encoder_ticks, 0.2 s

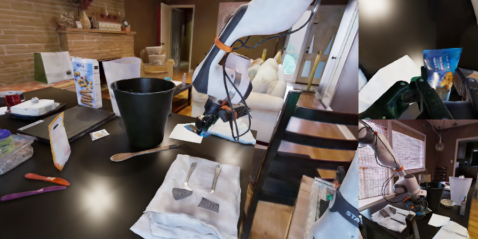R joints -2 12 -10 -144 49 175 -47, 506 -158 100, 34 -3 -94, 20 98 4, 39. Camera 157 500 479, 53 -74 -41, -80 -60 4
2027,2186,1938,410,2606,4040,1514,39

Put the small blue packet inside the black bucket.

2099,2049,1826,348,2313,3973,1774,0
